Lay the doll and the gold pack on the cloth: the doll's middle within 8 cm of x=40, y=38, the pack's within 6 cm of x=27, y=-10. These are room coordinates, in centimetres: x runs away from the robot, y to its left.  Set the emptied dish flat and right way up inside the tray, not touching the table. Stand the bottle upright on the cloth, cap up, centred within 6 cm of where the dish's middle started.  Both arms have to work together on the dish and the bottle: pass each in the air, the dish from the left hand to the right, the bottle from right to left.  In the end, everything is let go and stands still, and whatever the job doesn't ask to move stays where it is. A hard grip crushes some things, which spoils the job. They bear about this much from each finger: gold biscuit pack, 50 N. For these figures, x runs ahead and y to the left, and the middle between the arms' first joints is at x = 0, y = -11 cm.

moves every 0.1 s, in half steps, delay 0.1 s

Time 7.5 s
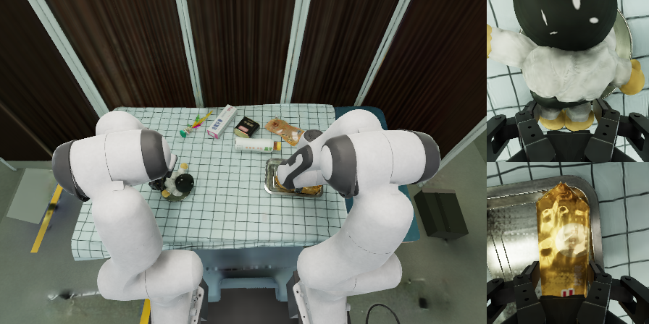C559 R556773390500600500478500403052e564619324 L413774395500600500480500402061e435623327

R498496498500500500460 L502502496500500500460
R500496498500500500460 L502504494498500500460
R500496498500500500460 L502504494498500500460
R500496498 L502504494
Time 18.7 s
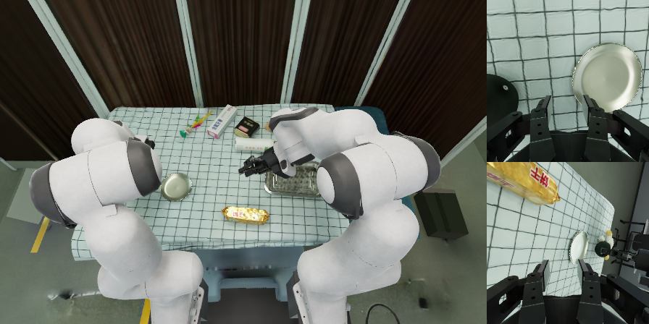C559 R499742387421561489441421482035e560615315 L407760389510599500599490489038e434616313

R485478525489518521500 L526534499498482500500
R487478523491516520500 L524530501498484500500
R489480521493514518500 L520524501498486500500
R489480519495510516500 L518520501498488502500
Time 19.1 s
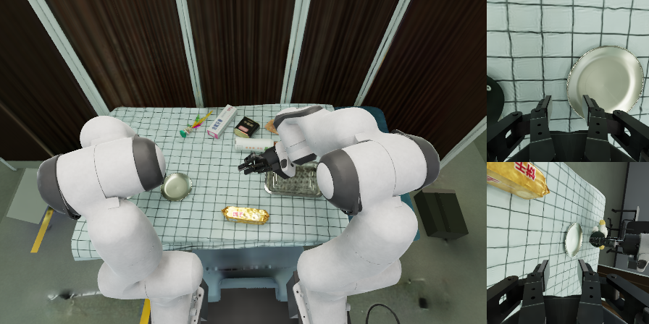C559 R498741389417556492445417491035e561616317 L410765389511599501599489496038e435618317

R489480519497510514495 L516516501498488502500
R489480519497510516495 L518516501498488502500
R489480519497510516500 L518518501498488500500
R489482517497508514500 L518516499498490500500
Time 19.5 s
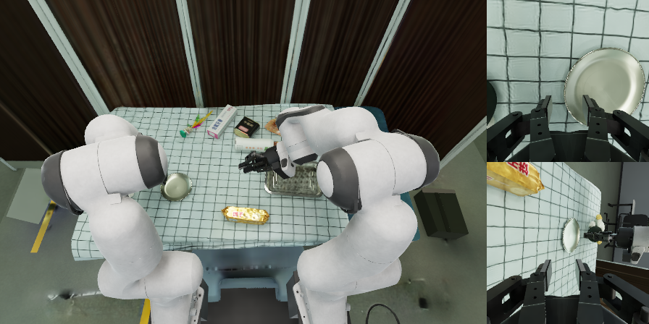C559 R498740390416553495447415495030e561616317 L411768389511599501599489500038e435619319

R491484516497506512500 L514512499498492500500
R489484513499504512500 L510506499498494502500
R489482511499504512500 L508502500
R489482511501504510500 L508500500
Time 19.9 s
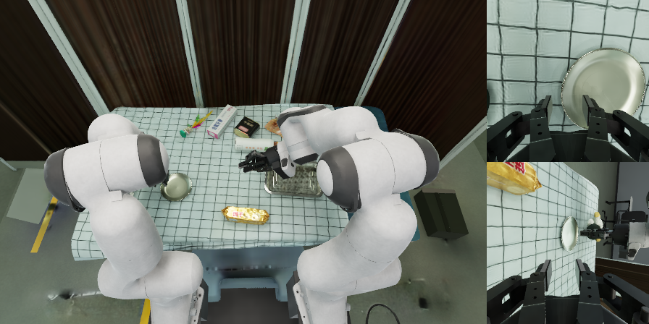C559 R498740391415552495448415498030e561616318 L412769389511599500599489502038e435619321

R489482511501504510500 L508500500
R492486510502502508500 L506500500
R494492506502500506500
R496498502
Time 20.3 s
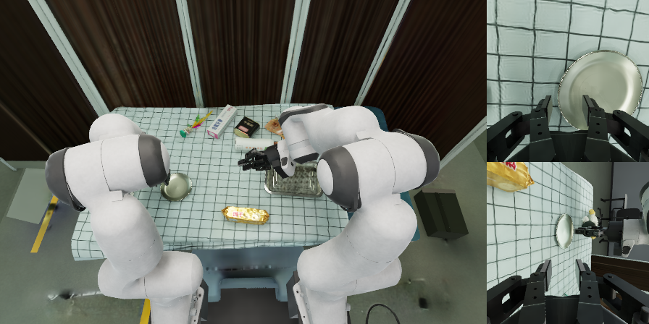C559 R497738392413549497451413499030e562617318 L414769389511599501599489504038e436619321

L494500496
L494500496
L496500498
hold
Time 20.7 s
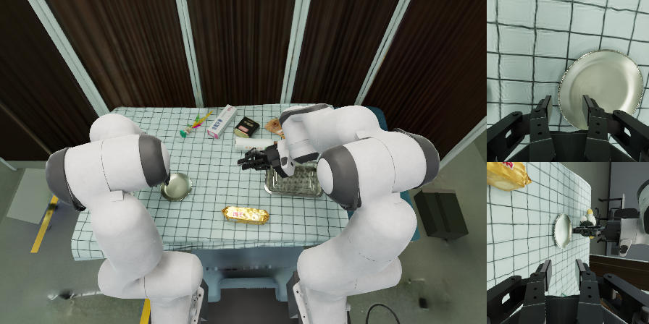C559 R496738392412548497452412499030e562617319 L413769389510599500599490504038e436619321

hold
hold
hold
hold
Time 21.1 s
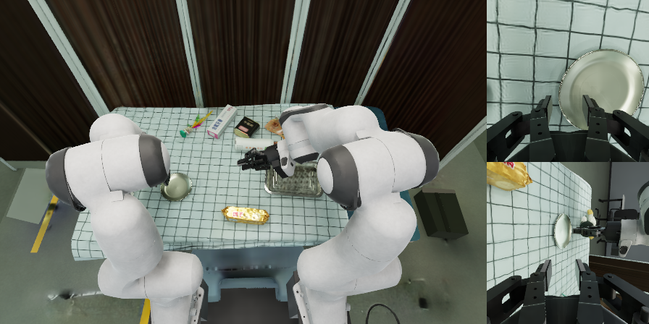C559 R496738392412548497452412498030e562617319 L413769389510599500599490504038e436619321

hold
L500504498
L500508498
L500512496
L500518496
L502516498
L502518500
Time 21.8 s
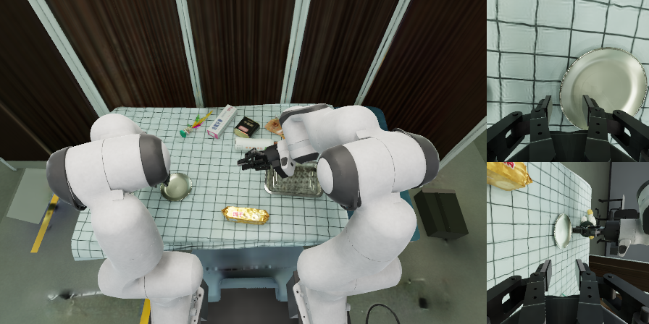C559 R496738392412548497452412498030e562617319 L413771388510600500599491504038e436620321

L504520502
L506516504
L506514504
L506514506
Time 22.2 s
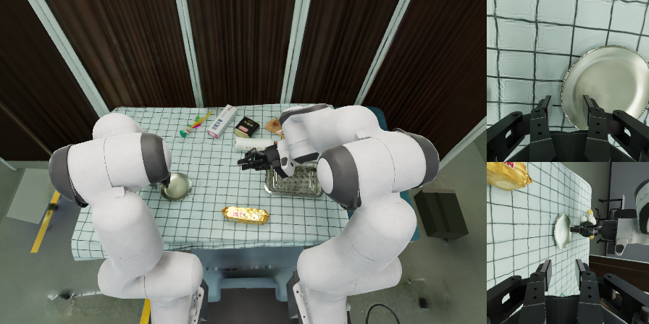C559 R496738392412548497452412498030e562617319 L413773388509600499600491504038e436621323

L504514506
L504514506
L504514506
L502514508502502496500
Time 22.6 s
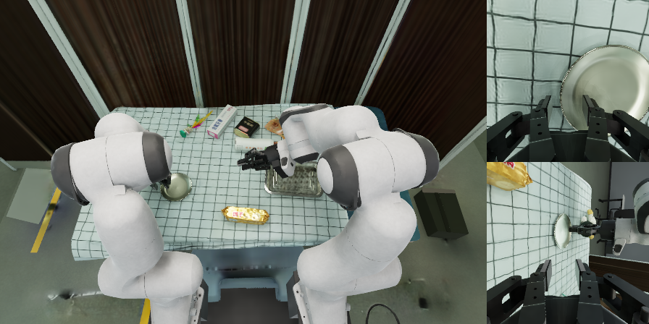C559 R496738392412548497452412498030e562617319 L413774387509600499600492505038e436621324

L502514508502504496500
L502514508502504494500
L502514508502504494500
L499514510504502496500
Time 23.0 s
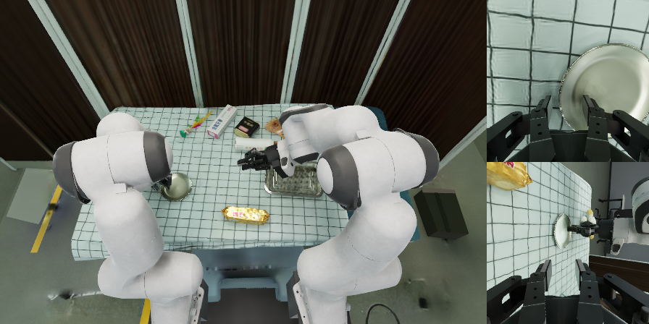C559 R496738392412548497452412498030e562617319 L414775387509600499600491505038e436622325

L497514512
L499516512
L499516510502502496500
L499516510502504494500
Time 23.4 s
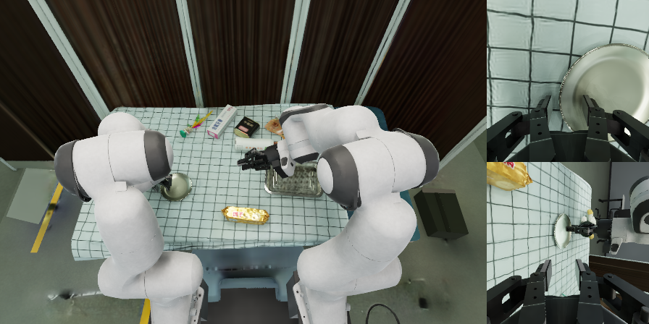C559 R496738392412548497452412498030e562617319 L413777387508600500600492505038e436622326

L500500500500500500500
hold
hold
hold
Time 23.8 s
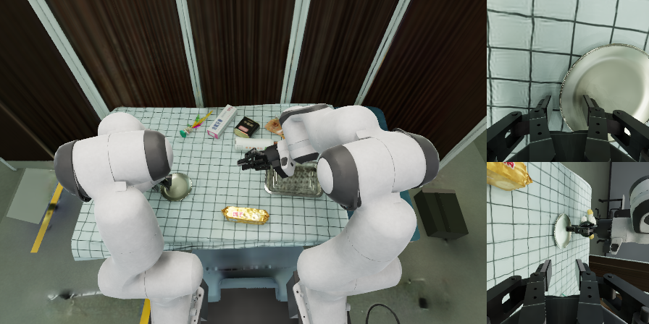C559 R496738392412548497452412498030e562617319 L413777387508600500600492505038e436622326

L500500500500500500462
L500500500500500500462
L500500500500500500464
L508502498500502498475
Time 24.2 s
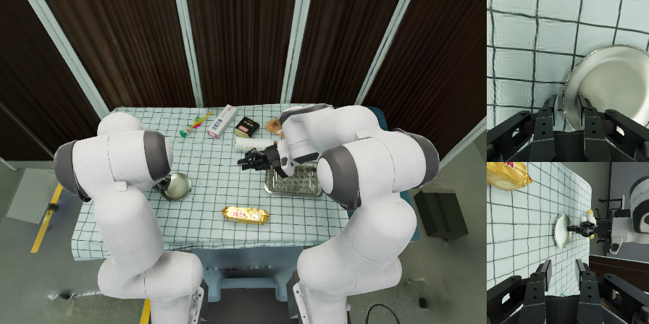C559 R496738392412548497452412498030e562617319 L413776387508600501600492506021e436622326

L506506496498502498483
L504508494498502498485
L504508494498502498485
L504508494498502498485
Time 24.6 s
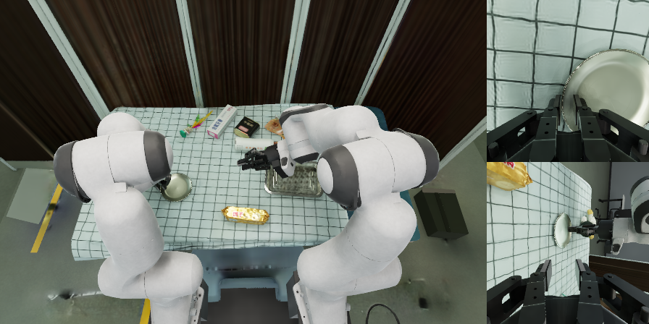C559 R496738392412548497452412498030e562617319 L413776388508600501600492505015e436622325

L504508494
L504508494
L502508494
L502508494
L512476495499500482490
L520444495500500468490
L534410498500502452490
L542382506505502444486
L555370515507502442489
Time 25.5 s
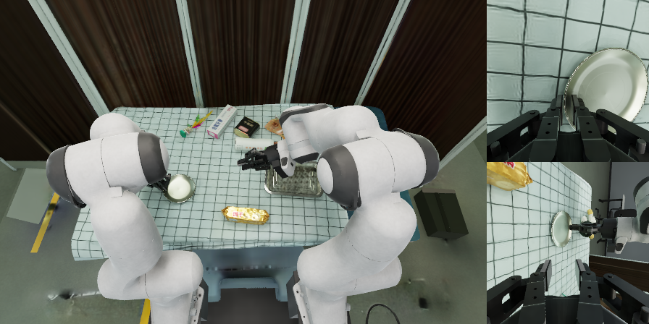C559 R496738392412548497452412498030e562617319 L416771386521598498598479507009e435620322

L567370517509502442492
L581382520511502442494
L589394521511502440500
L593410521511502442500
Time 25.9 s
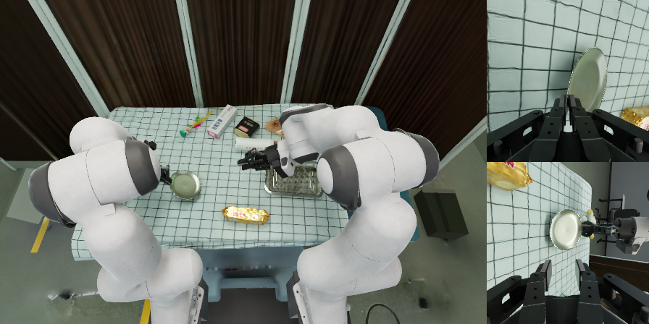C559 R497738392412548497452412498030e562617319 L426757386546589498588454508004e433616313

L591422521511502442500
L567438521512502457496
L559448523512500461496
L555456525512500463496
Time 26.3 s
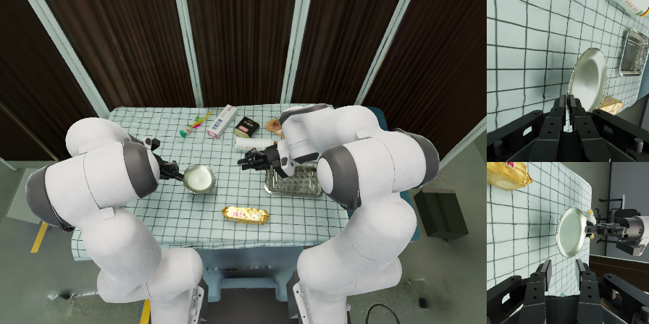C559 R497738392412548497452412498030e562617319 L439749386566575499575435508004e433616311

L553460525512500463496
L541466526512500469496
L533472526510500470496
L527472527511500473496
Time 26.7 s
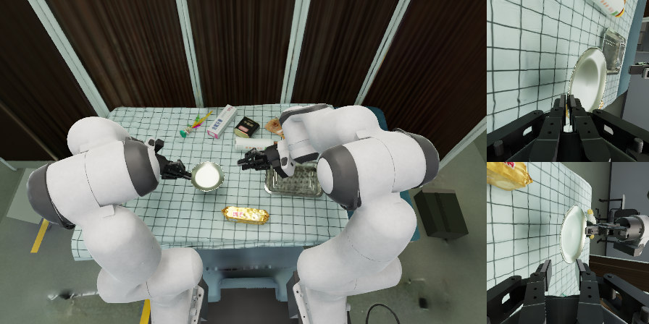C559 R497738392412548497452412498030e562617319 L447747385575566500565425508004e433616312

L523472529511500475496
L521472529511500477496
L519472529511500477496
L519472529511500477496
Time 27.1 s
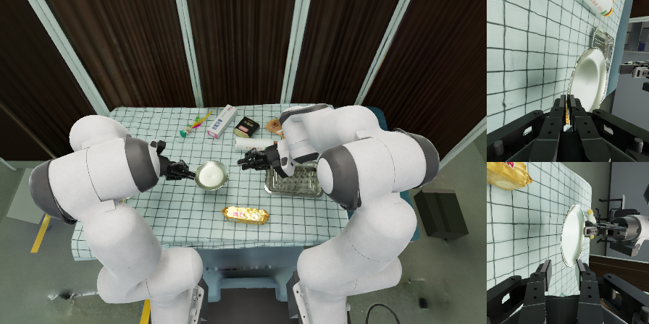C559 R497738392412548497452412498030e562617319 L451746385581559500559420508004e432617315

L517472529511500479496
L513474529511500481496
L506474530513500485496
L500474530513500487496
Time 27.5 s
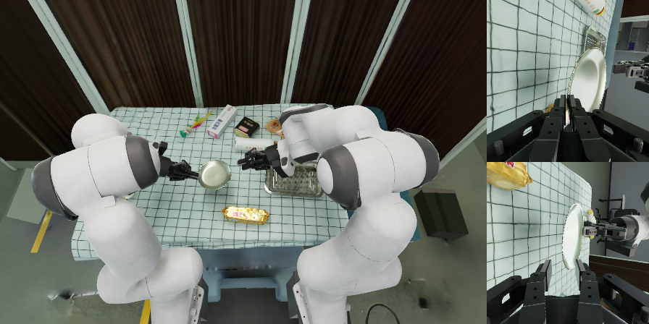C559 R497738392412548497452412498030e562617319 L454746386584554500554416508004e432618317

L498472530513500489496
L499472528513500489496
L499472528512500491496
L497476524508500492496
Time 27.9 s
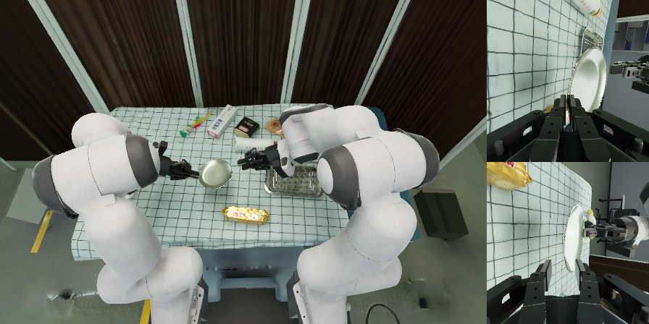C559 R497738392412548497452412498030e562617319 L454745387585552501552415506004e431619318

L497486516506500494496
L500494506
hold
L502502498
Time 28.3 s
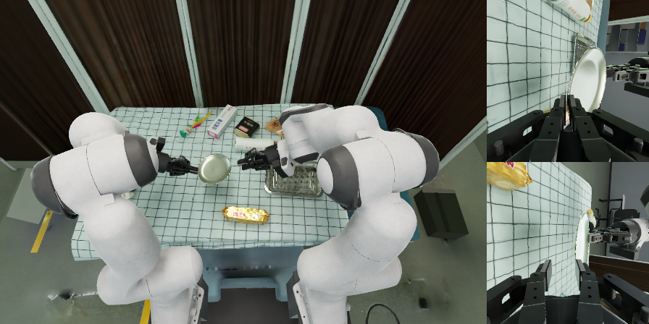C559 R496738392412548497452412498030e562617319 L454743390587549503549413503004e431619318

hold
hold
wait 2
R486490497503500486500
R472482493503500472500
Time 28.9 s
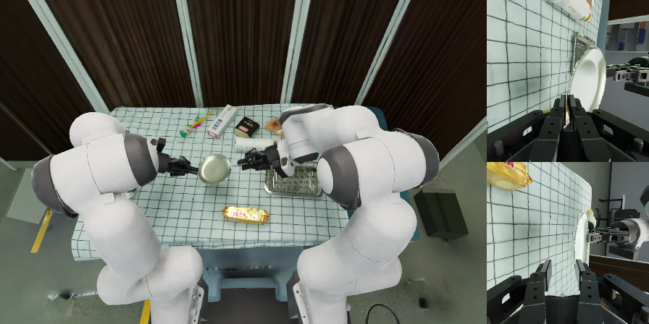C559 R496738392412548497452412498030e562617319 L454743389587549503549413503004e431619318

R460484490503500472500
R457486486503498478500
R469494486501498486500
R482508491500500492500
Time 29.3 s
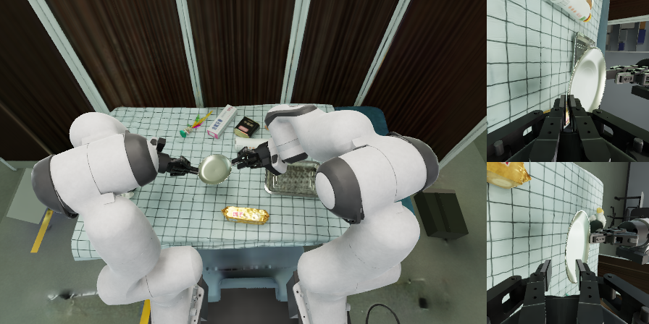C559 R491736392419559498441419497030e559615313 L454743389587549503549413503004e431619318

R492518496
R492520500
R486520499
R484518501
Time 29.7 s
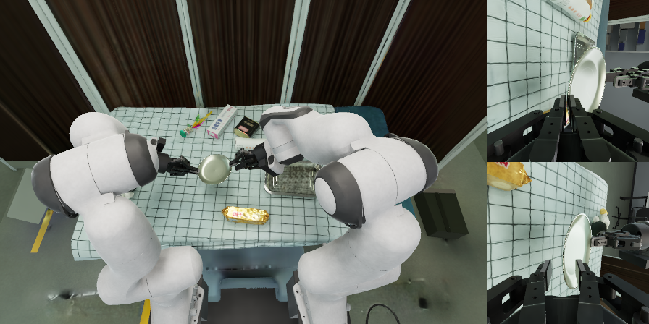C559 R489737391421561499439421496030e558615312 L454743389587549503549413503004e431619318

R482518503
R482520505
R484518505
R486516507
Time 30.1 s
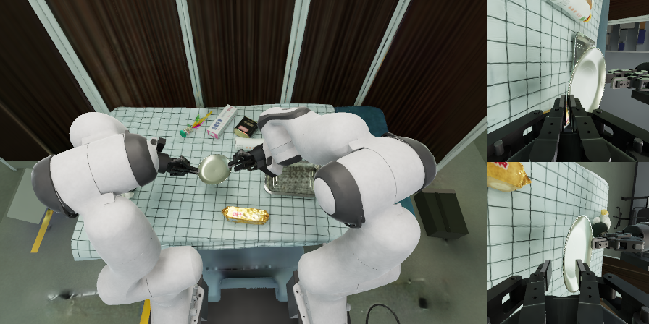C559 R488738390421561498439421497030e558615312 L454743389587549503549413503004e431619318

R488512509
R490510509
R490510509500500502470
R490510509500500502470
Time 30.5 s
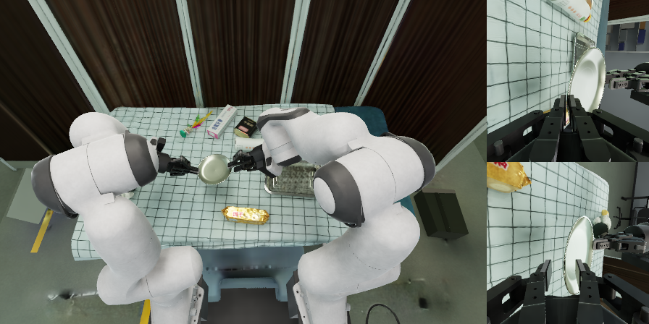C559 R488738390421562498438421497028e558615312 L454743389587549503549413503004e431619318

R490510509500498502473
R492508510500498502483
R496506508500498500493
R500502506 L502502496
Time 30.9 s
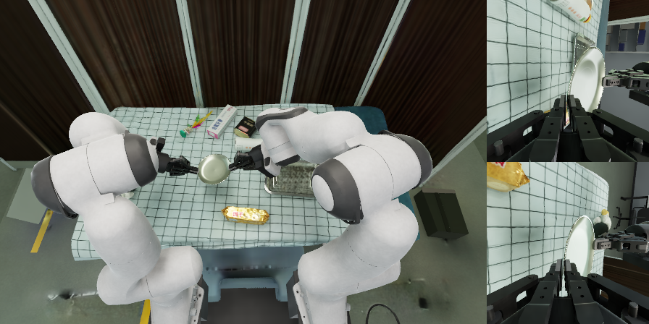C559 R487739390421561498439421498003e558615314 L453743390587549503549413503004e431619318

R502502504 L506502496
R504500504 L508502496
R504500504 L508502496
R504500504 L508502496
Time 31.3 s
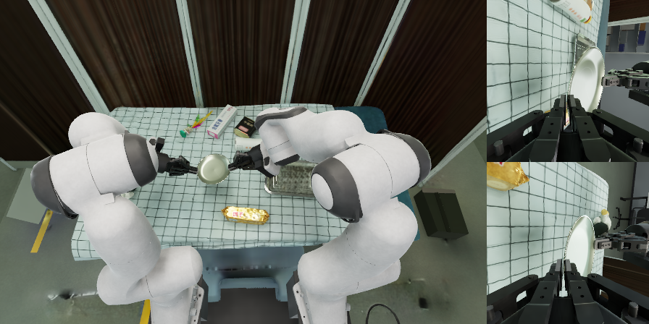C559 R486740391421561498439421497003e557616315 L453743390587549504549413503004e431619318

R504500502 L508502496
L506502496
L506502496
L504502496
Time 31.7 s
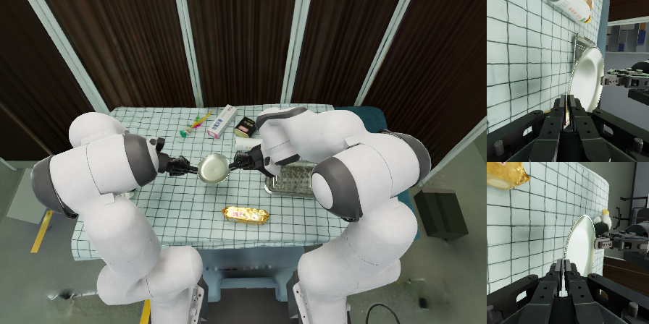C559 R487740391421561498439421497003e557616315 L453743390587549504549413503004e431619318

L504502496
L504502496
L504502496
L504502496
L504502496
L504502496
L504502496498500502526
L504502496498500502526
L502502496500500502524
L496500498500500502515
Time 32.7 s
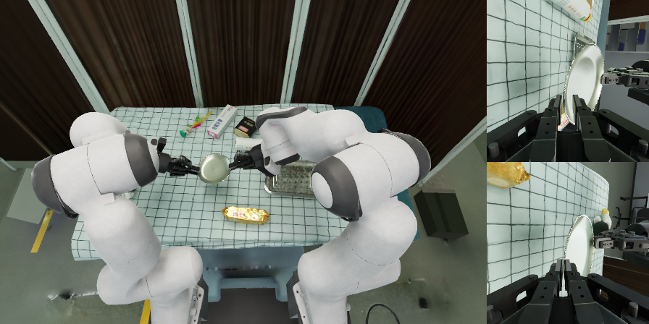C559 R487740392421561498439421497003e557616315 L455743389587549502549413503020e431619318

R500498494 L488500501502498502506
R500498494 L484500503
R500496494 L484502503
R500496494 L486502501
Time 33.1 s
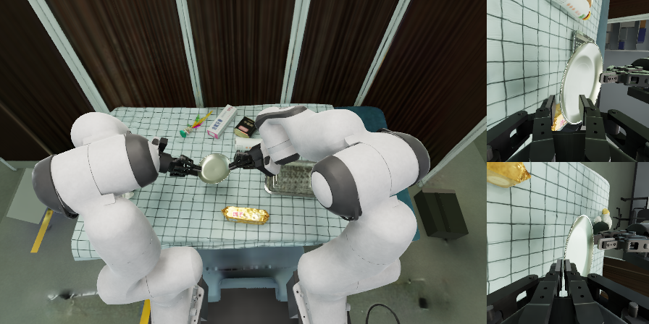C559 R487740392421561498439421496003e557616316 L455743389587549502549413503030e431619318

R500496494 L490504501
R500496496 L494504500
R500496496 L498504500
R502496496
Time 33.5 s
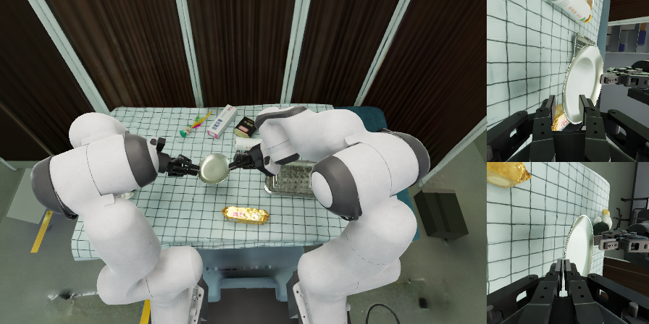C559 R487740392421561497439421496003e557616316 L454743389587550503549413504030e431619318

R530502498500502498497 L488494497
R560506501500504496497 L474484499
R586510504498506494497 L462476500498500500500
R602510505498506494497 L468466506494496502509
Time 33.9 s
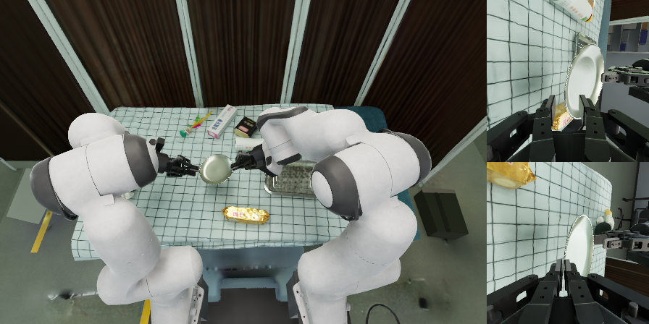C559 R490741392422563498437422497003e558616315 L452743389586551503551414503030e431618317

R606510505498506496497 L479456511490492501509
R600506501498504496497 L491452516486490501507
R596506499500504498497 L509448520482486505514
R594506499500502498497 L519448525478484507514
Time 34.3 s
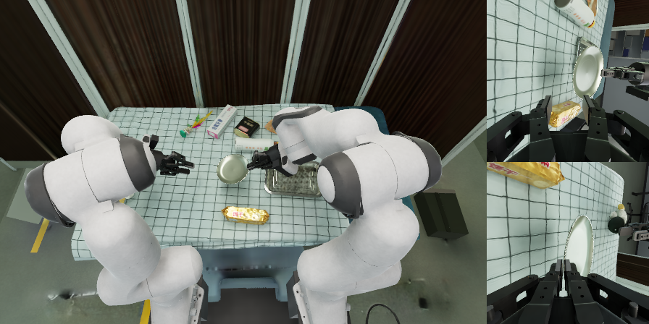C559 R506744394425567500433425499003e561615315 L448738390585553506552415509040e431617313

R592506499500502498497 L529452527476482509512
R592506499500500498497 L535454528475482513516
R594508499500500498497 L537458526473480513514
R592508499502500498497 L537458524473480513514
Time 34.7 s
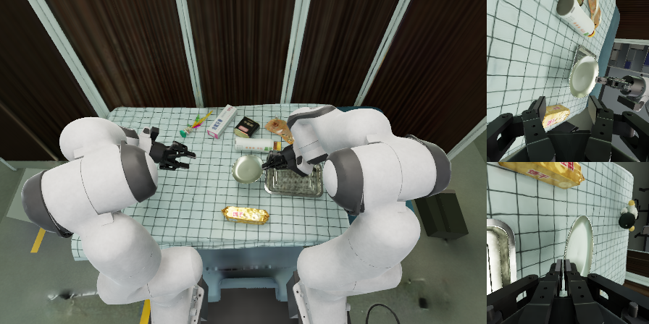C559 R521746395428570501430428502003e564615315 L451731394582557507554419524057e434615307

R592508501502502498497 L535460522473480513520
R592510501502500498497 L533462522475480513514
R592512501502500498497 L533464522475480513512
R592514501502500498497 L527470517479484511506
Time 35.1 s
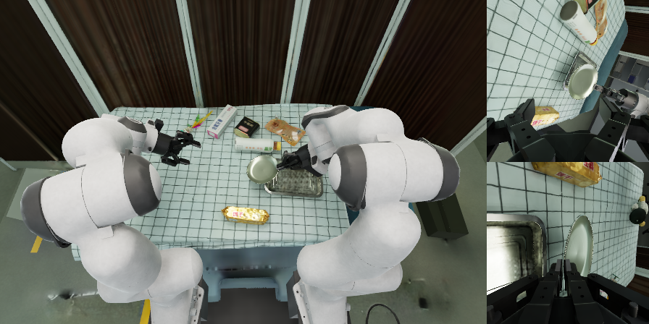C559 R535748396431573503428431504003e567615315 L455725398577563508555426539080e436613302

R592514505502500498497 L523478515484488509500
R592516507502498498497 L517482513488492507500
R592520509502498498497 L511490511492494504500
R591524513502498498497 L510496508494496502500
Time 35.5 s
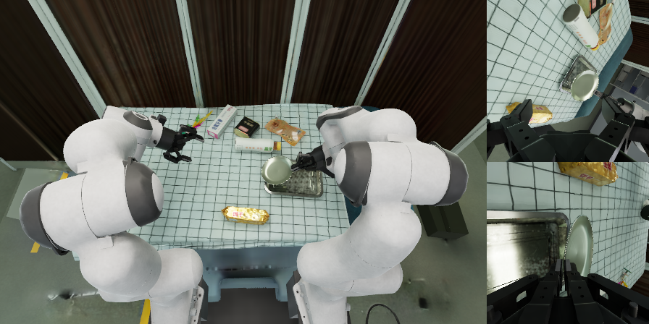C559 R550749396435575505425434506003e570615315 L458721399574566509556432547085e438612298

R585526512 L508498508
R571542512500498500497 L508500508
R562558511 L508500508
R538576510 L508500508
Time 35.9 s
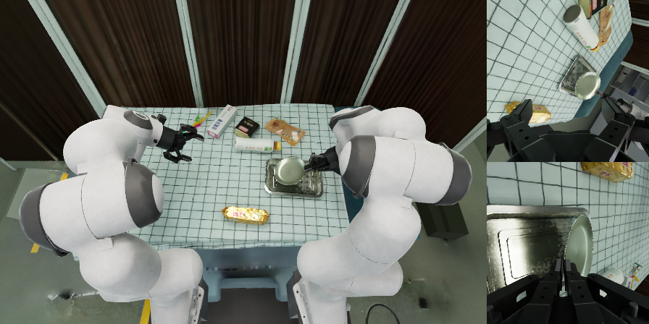C559 R563753397437577506423437508003e573617318 L458721399574567509555432549085e438612298

R522588509502494502497 L508500508
R509588510502494502497 L506500506
R503582514 L502500506
R501572516 L500502504
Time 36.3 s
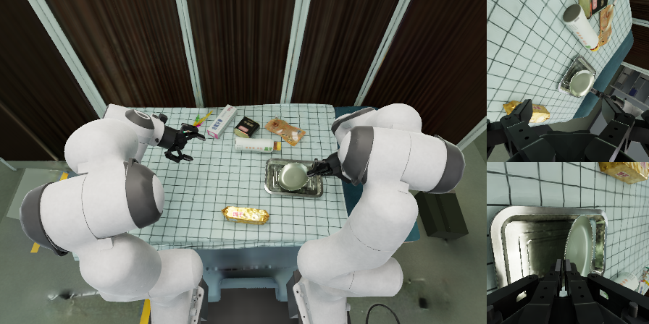C559 R566763396437578503423437507003e575621326 L459721400574567508555433550085e438612298

R501564518506500502497 L498504504
R501552518506500502497 L498504502
R503548514 L498504502
R503540512 L498504502
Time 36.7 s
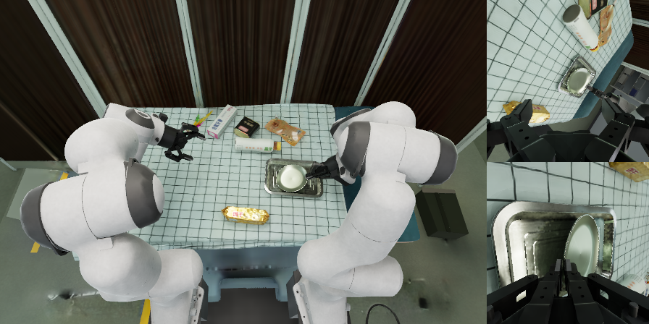C559 R566768397436576503424436507004e577624332 L459721400574567508555433550085e438612298

R503536510
R504532508504500498515
R504530508504500498515
R504530508504500498514
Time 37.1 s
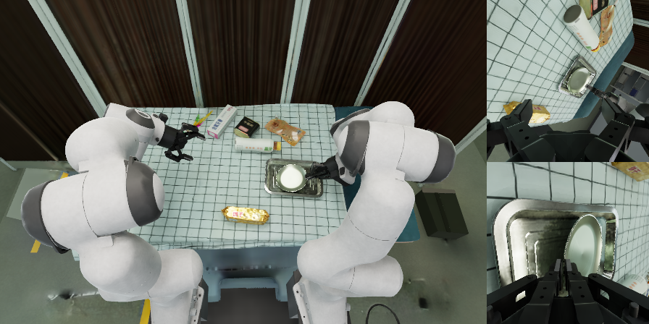C559 R566770397436577503424436507010e577625333 L459721400574567508555433550085e438612299

R504524508504500500505
R502516508
R504508508
R502502506
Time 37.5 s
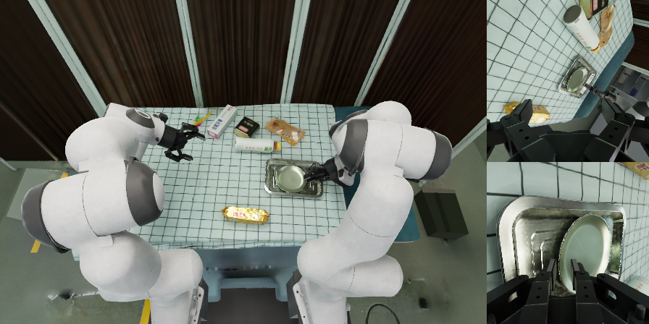C559 R566773397436577504423436506019e577626336 L459721400574567508555433550085e438612299

R502498504
R502494502
R500494500
R500496498
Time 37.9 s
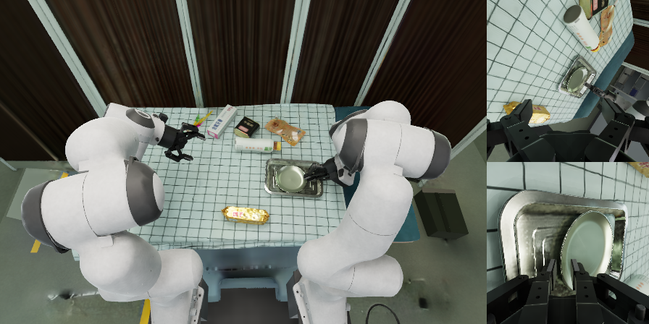C559 R566774398436577505423436506019e577627336 L459721400574567508555433550085e438612299

R512476497500498500500
R524456497502496500500
R524426501504488496509
R518402501504480494509
R506404500504480494506
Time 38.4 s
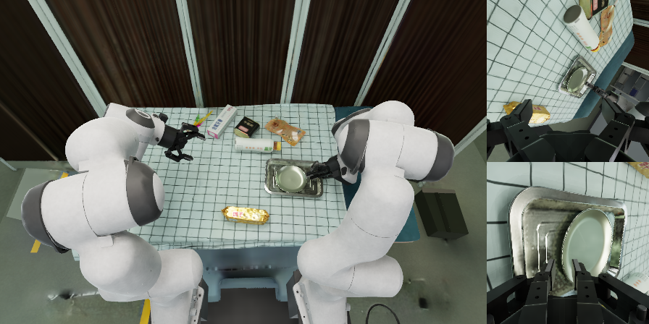C559 R569770400437578505422437502025e578625334 L459721400574567508555433550085e438612299

R492400502504476492512
R480402503503472488512
R476414501501472488512
R459430510503468486507
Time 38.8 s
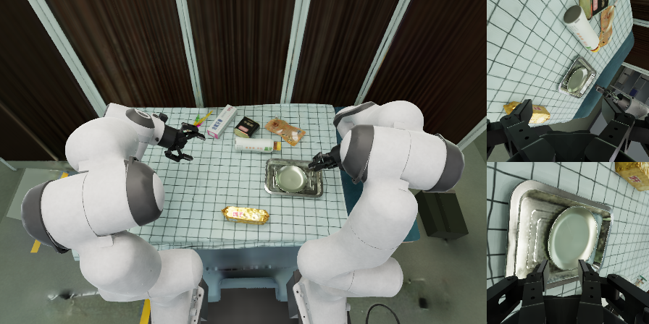C559 R570757403440580502420441488038e576621326 L459721400574567508555433550085e438612299

R447446517505462484500
R435468525507458480506
R428482530507454478500
R426494536509454478506
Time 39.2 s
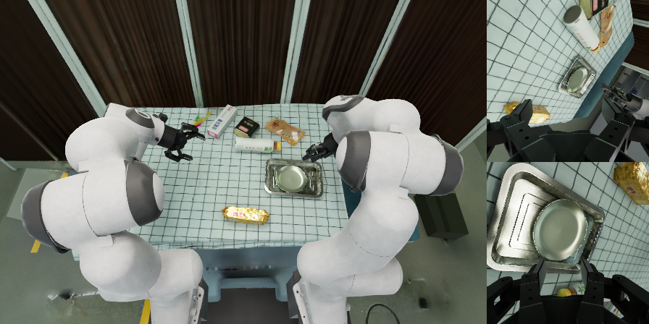C559 R562749407446584496421448469045e572618322 L459721400574567508555433550085e438612299

R430500540511454477500
R436506545511454477506
R437510549513452477500
R439512551513452477507
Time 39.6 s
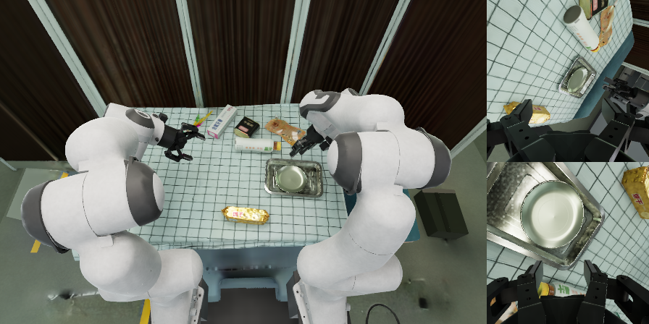C559 R550747413456590491426458447052e568619324 L459721400574567508555433550085e438612299

R439514553513452477500
R437512555515452477506
R437512555515450477500
R437510557515450477507
